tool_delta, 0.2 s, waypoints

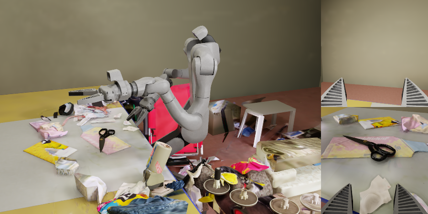R -172 759 1821, -61 64 -48, -62 0 79, 88. L -349 412 1239, -87 0 -50, -50 0 87, 119. Base. Camera 810, 0 34 94, 100 0 0

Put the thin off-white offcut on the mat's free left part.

R497500499500500500501 L500500499500499500500 B500500500
